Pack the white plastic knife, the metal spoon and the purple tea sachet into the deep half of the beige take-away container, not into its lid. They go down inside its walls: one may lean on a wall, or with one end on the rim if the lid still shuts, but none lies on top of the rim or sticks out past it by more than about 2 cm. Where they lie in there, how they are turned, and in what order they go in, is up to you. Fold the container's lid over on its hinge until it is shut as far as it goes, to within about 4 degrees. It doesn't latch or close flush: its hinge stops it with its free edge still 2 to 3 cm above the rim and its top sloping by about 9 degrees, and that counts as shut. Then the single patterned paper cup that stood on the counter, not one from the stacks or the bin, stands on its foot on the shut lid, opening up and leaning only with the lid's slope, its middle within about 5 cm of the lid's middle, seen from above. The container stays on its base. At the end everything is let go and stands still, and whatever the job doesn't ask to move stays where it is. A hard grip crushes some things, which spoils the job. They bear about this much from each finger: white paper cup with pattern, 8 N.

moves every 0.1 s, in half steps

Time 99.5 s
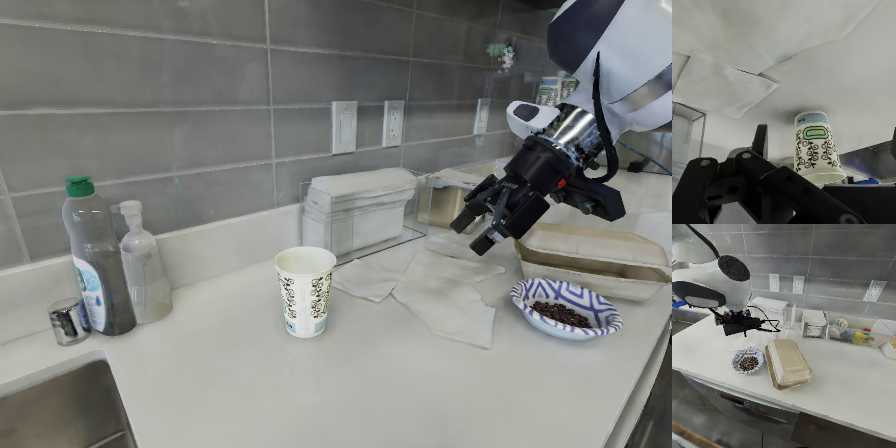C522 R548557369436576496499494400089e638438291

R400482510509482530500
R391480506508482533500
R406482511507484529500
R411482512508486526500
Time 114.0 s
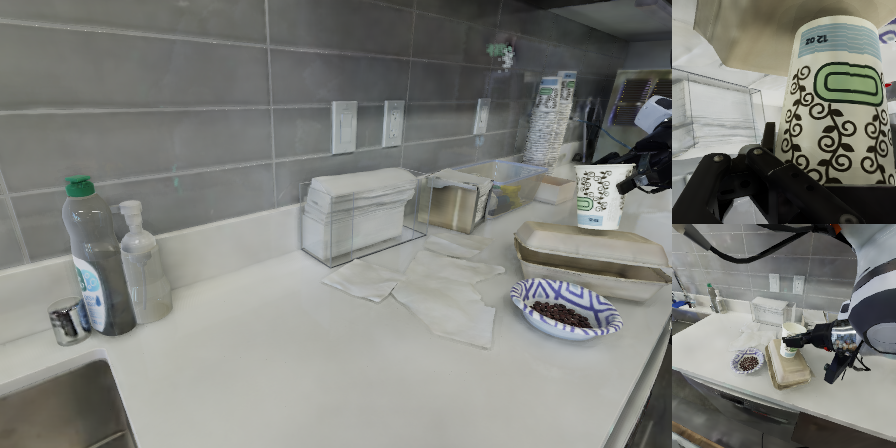C522 R621545405416551482510483402079e627453328

R496508501505496511500
R493504500505498511500
R496502501505498511500
R496502501506500513500
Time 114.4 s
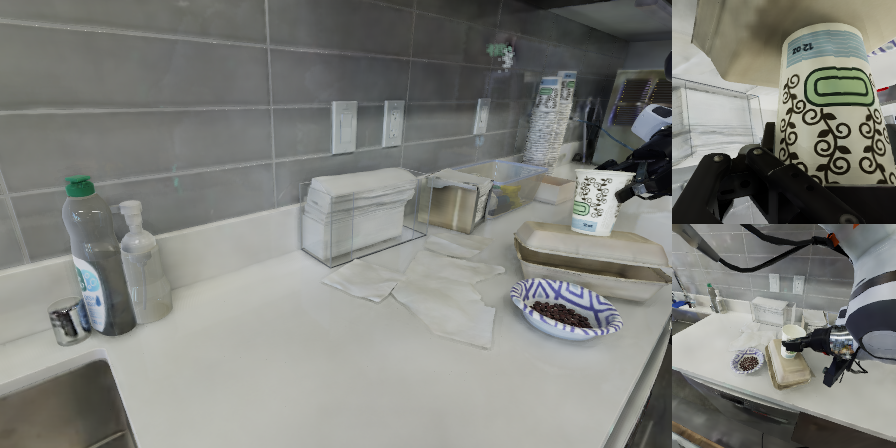C522 R621549404416551481511482402079e626454330

R496502501506500513500
R496504501506500513500
R493498500505500511500
R493492500505500511500
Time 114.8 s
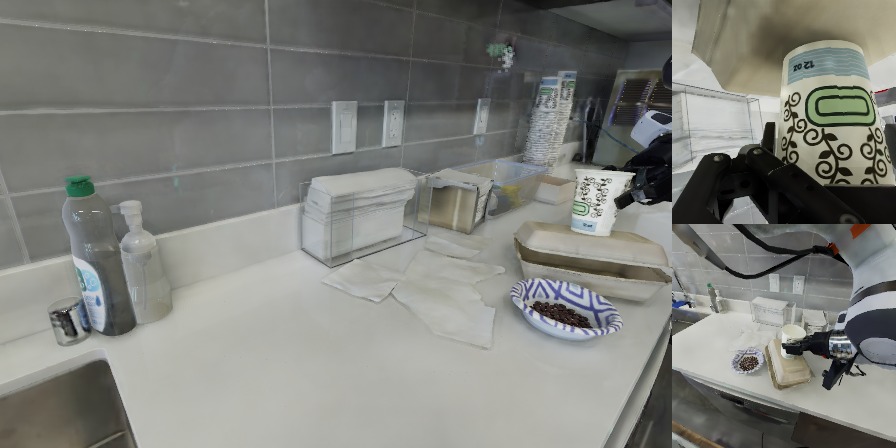C522 R622551404416551481512482402079e626455332

R491488501508500512500
R492484503508500512500
R492484503508500512500
R494484502507500510500
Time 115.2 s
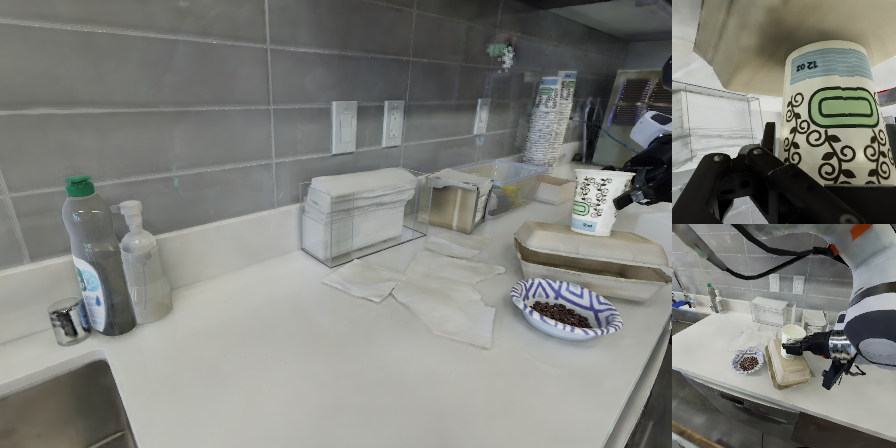C522 R621551405415550481512484402079e626455332

R494486499504500509500
R496488498503500508500
R498492497
R498496497
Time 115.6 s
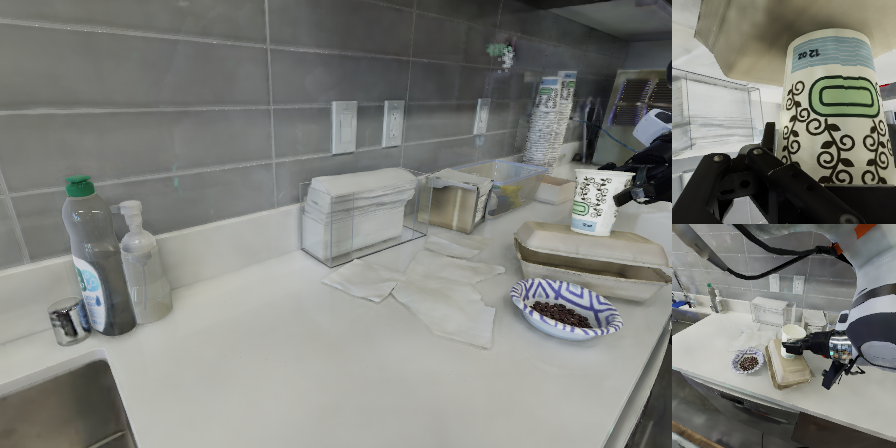C522 R621549405414547482512486402079e627455332

hold
hold
hold
hold
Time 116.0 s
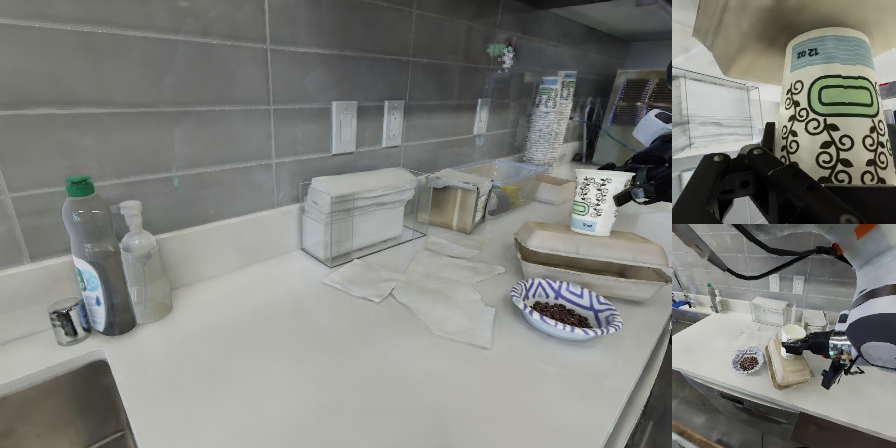C522 R621549404413547482513486402079e627455332

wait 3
R500500500500500500510
R503500501500500500510
R508500502500500500508
R514500503
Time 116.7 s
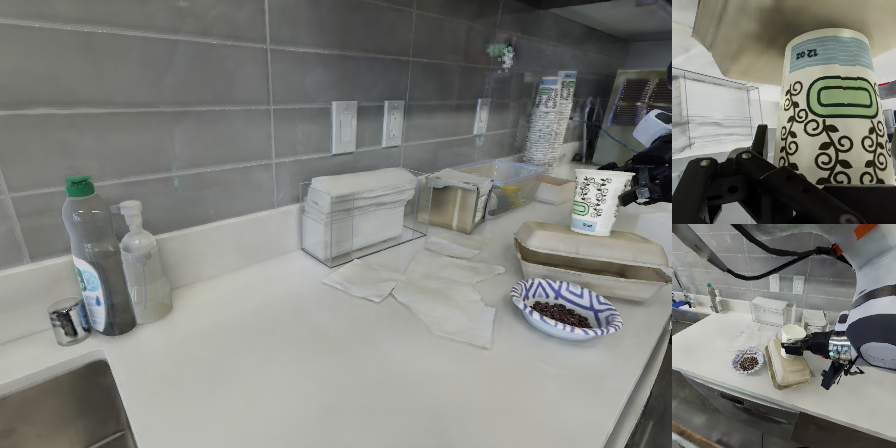C522 R621549404413547482513486402089e627455332

R532500505
R549498508
R573492511
R589488517
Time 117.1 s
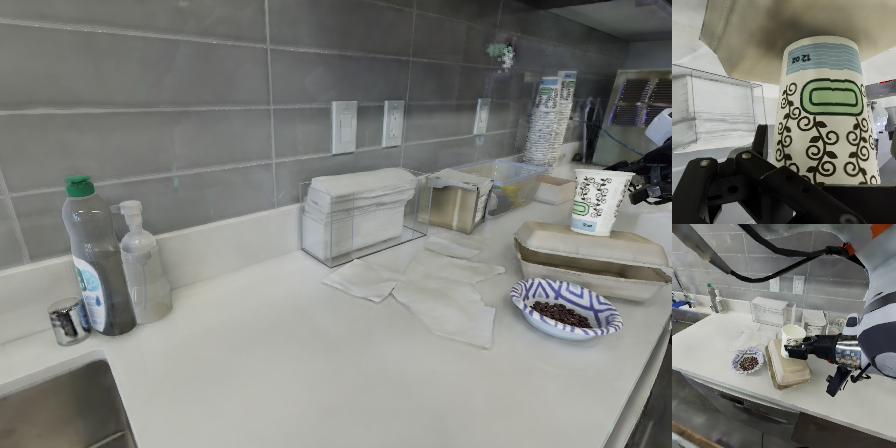C522 R627548405412545485510487401089e629456333

R573492515
R577470518497494495500
R578450519497492495500
R573426523496492493500
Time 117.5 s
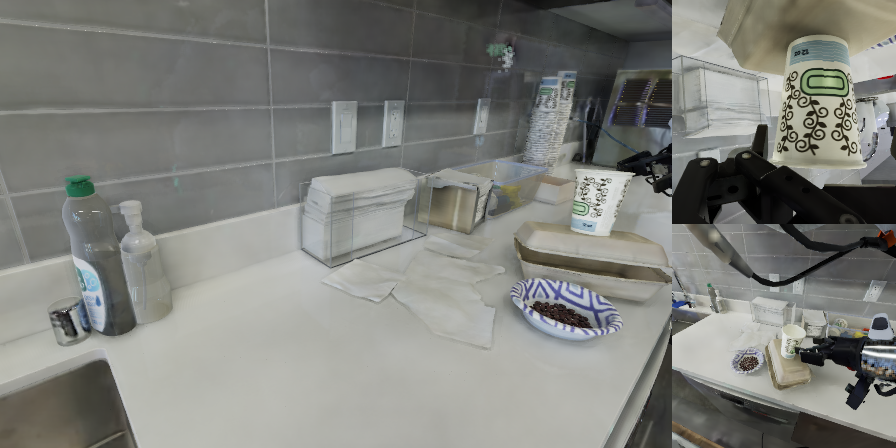C522 R638542408411544486510489401089e634458336

R566410523494492492500
R545436516492494491500
R526466509492494491500
R511490502492494491500
